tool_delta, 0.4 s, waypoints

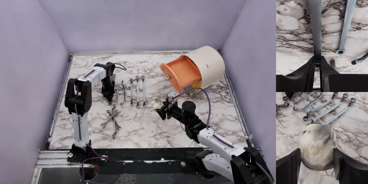R 96 815 409, -70 24 67, 69 -1 72, 54. L -204 931 522, 2 100 -3, 100 -2 -2, 11. Camera 954, -2 85 52, 100 3 0

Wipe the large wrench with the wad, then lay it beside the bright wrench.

R500501500500500500495 L508494505503504498489
